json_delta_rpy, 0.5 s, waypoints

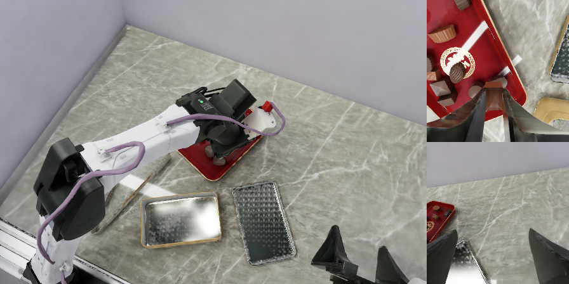R 308 -219 233, 100 5 0, 5 -98 -18, 89. L 439 82 76, 27 -30 -91, -73 -68 1, 21. Camera 167 -7 773, 36 17 -92, 41 -91 -1

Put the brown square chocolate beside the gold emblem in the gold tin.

{"right": {"position": {"x": 0.0, "y": 0.0, "z": 0.1}}, "left": {"position": {"x": -180.2, "y": 32.6, "z": 58.4}, "rotation": {"roll": -12.0, "pitch": -8.7, "yaw": -12.7}, "grip": 0.11}}
